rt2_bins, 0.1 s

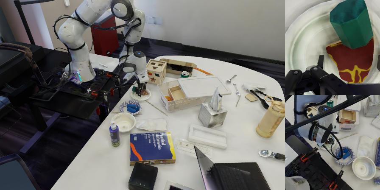R 357 158 17, 1 11 -99, 14 98 11, 77. Camera 733 -928 984, -25 72 -65, 95 33 0

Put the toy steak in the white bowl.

0 128 128 128 128 128 127 147
